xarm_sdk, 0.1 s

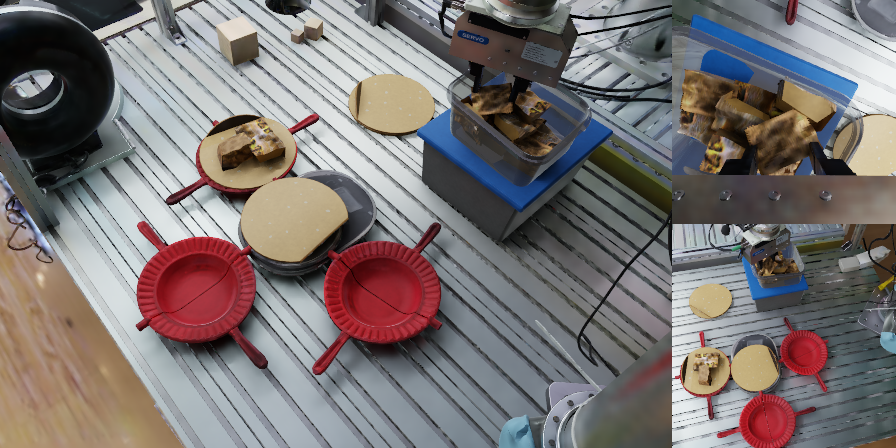R 463 -182 189, 0 0 -100, 92 40 0, 41. Camera 141 399 729, 44 -39 -81, -65 -76 2
arm.set_servo_cartesian([462.6, -181.7, 189.0, -180.0, 0.3, 113.7])
arm.set_gripper_position(326)

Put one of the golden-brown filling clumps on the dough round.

arm.set_servo_cartesian([462.6, -181.6, 191.6, -179.9, 0.1, 113.7])
arm.set_gripper_position(0)
